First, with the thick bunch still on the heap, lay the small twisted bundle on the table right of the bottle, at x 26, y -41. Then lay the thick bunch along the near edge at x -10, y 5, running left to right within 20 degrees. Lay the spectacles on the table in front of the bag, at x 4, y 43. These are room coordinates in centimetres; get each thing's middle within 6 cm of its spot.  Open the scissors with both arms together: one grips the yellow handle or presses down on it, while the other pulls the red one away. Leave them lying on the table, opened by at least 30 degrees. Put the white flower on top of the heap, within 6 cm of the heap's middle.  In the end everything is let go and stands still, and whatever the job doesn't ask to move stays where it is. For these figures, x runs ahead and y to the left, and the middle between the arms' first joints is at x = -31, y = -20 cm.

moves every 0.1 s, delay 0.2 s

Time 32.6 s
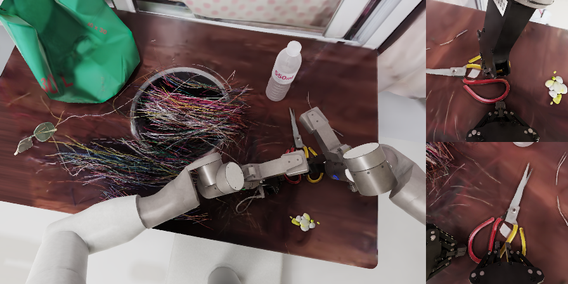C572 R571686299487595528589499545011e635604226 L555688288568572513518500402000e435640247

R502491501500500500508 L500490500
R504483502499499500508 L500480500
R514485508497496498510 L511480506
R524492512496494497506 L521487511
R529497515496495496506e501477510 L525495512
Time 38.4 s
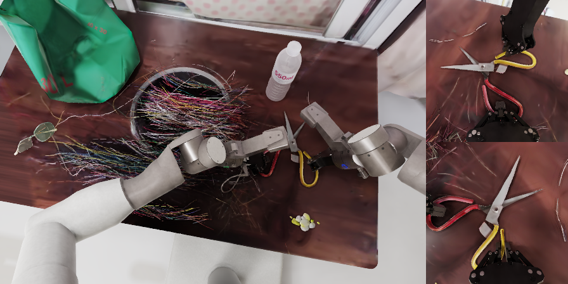C572 R576687301489598517584500555020e633585236 L545683301568572512518499402000e427633251

R498475466500483499528 L447467501501498501519
R496488450499475499521 L437480500501498501513
R496500440497474498521e512484481 L428490500500497503523
R496503443498475497511e509485484 L430489498500498502516
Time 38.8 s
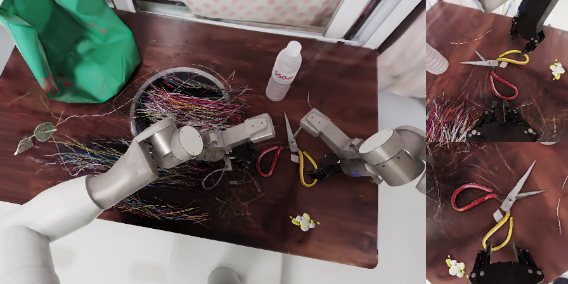C572 R574678287486598513568500574054e637580230 L526669302567573514521500402019e414624247

R497506448499476497507 L429489499500497503523e460461464
R496508452499478498500 L428491499499497503516e466457464
R497508460499483499500 L431490498499498502523
R498507467499486499500 L430492499500497503516
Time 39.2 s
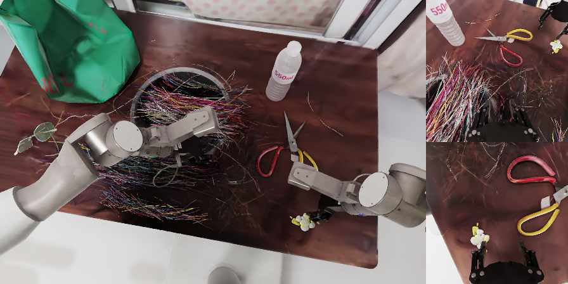C572 R571680266486599506537499593065e640576225 L498664302565574516524499403047e397607235

R500504483499493499500 L442495499500497504516
R500501495e503508495 L454499499499498504509
Re503509495 L477500499499499502505
L491502500
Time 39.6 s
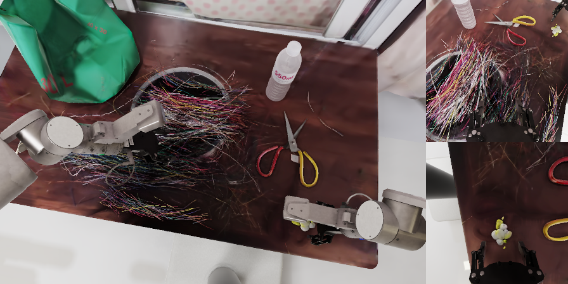C572 R570681258487599503525500597065e640576223 L475660303563576518527500404068e389587227

R502501500 L500502499
R502501500
hold
hold
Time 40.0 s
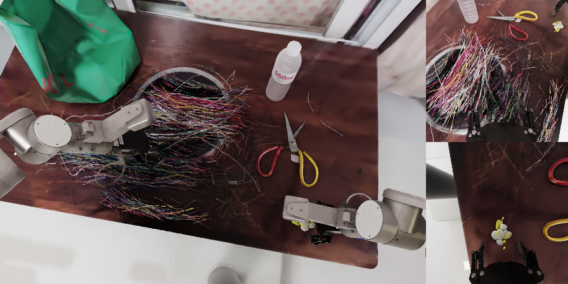C572 R570682258487599503526500597065e641578223 L473660303562577518527500404069e389582226

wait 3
R499506501
R497512502
R495515501
R494515500
R496511499
R498508499e500508501
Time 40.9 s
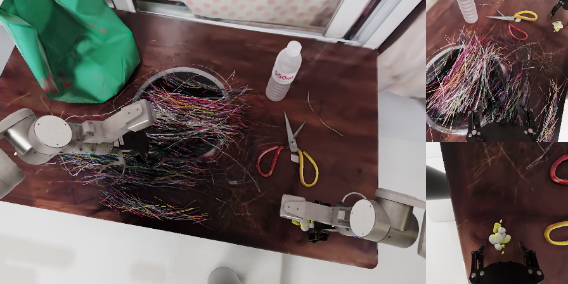C572 R570687259487599504526500597065e640580225 L473660303562577518527500404069e389583226

R499504500e501506499
R499502498
R500501497
R500501497
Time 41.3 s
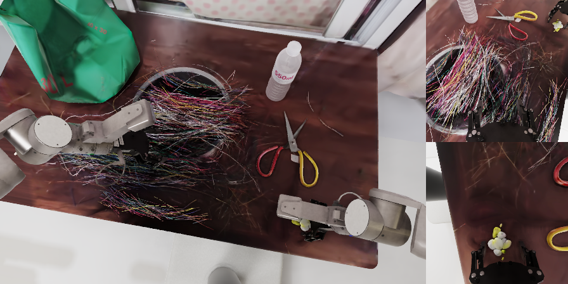C572 R569689259487599504526500597066e639582226 L473660303562577518527500404069e389583226

R500501498
R500502498
R500501498
R500501498
R500501498
R500501498
R500501498
R500501498
R500501498
R500501498500500500487
R500500498500500500487
R500501497500500500479
R501500498500500500485
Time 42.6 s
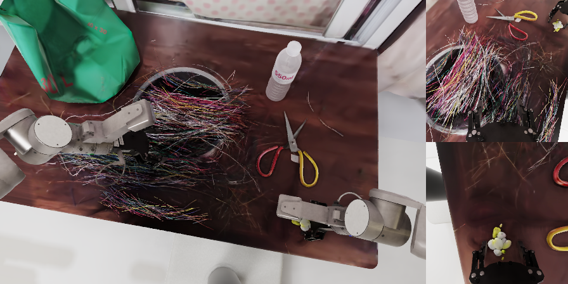C572 R569688259487599504526500597055e639582225 L473660303562577518527500404069e389583226

R501499498499500500492
R501498499
R500498501
R500498501
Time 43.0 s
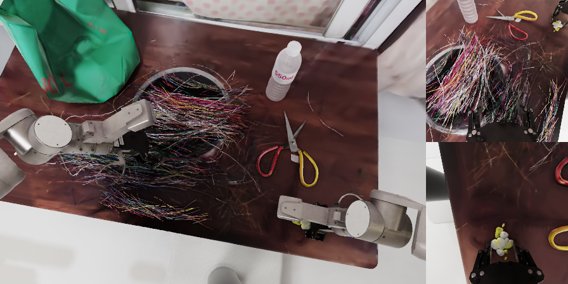C572 R569688258486599503526501597043e640582225 L473660303562577518527500404069e389583226

R500499501501499500489
R500499501501499500489
R499499500500500500490
hold
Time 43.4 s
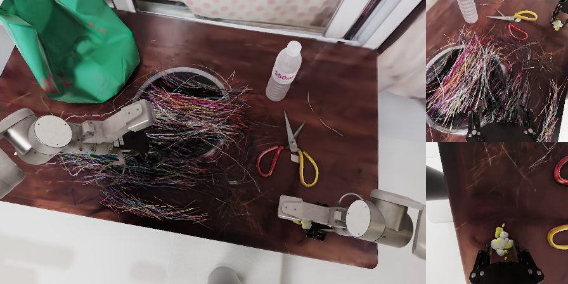C572 R569688259487599504526500597043e640582225 L473660303562577518527500404069e389583226

hold
R499491500
R499483500
R500478501
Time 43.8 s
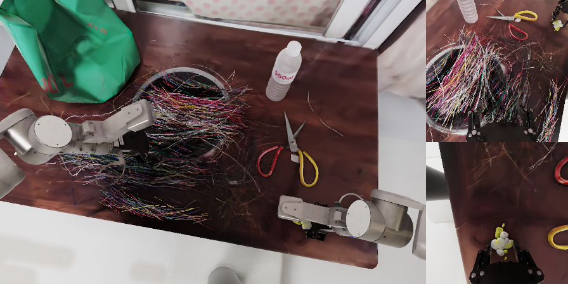C572 R569687258487599503526500597043e640581224 L473660303562577518527500404069e389583226

R500477502
R500486502
R500495502
hold
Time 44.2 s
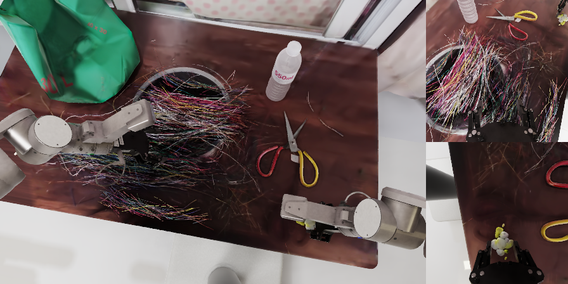C572 R569679259487599504526500597043e641578223 L473660303562577518527500404069e389583226

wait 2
R490496510500502502490
R480493519501505503490
R466489534503507505490
R455486541502509508490
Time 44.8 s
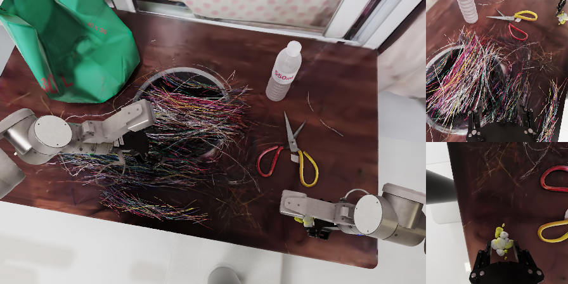C572 R565677263485599505530500596043e639579226 L473660303562577518527500404069e389583226

R450485547503510508490
R450485548504510508490
R448486547504510508490e469507534
R448488548503510508490e465505534
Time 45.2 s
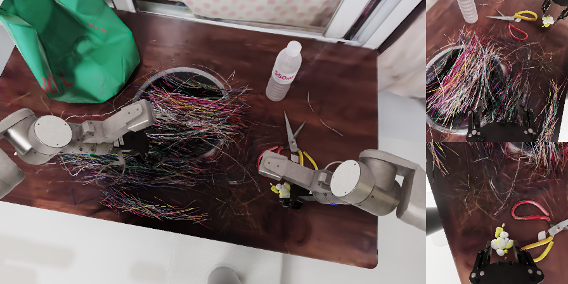C572 R547671281475596513543499590043e631583238 L473660303562577518527500404069e389583226

R448491549504509507490
R448494549504509507490
R446498547503508506490
R446500548504508506490
